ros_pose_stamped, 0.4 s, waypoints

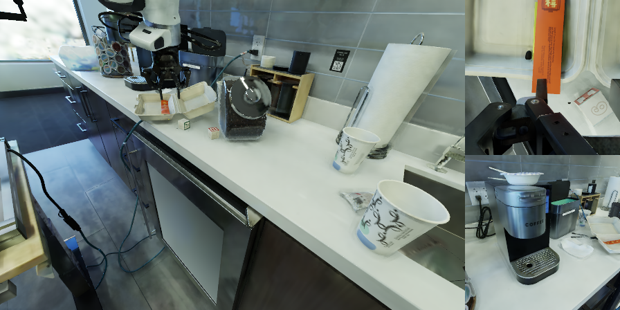R 517 -138 112, 15 26 -95, 92 -40 4, 52. Camera 202 -706 298, 64 54 -55, 68 -72 9
pose: {position: {x: 0.5173, y: -0.1383, z: 0.1122}, orientation: {x: -0.826, y: -0.543, z: -0.134, w: 0.067}}
gripper: {position: 0.0517}

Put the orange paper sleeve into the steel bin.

pose: {position: {x: 0.4936, y: -0.1404, z: 0.1090}, orientation: {x: -0.843, y: -0.514, z: -0.136, w: 0.086}}
gripper: {position: 0.0523}
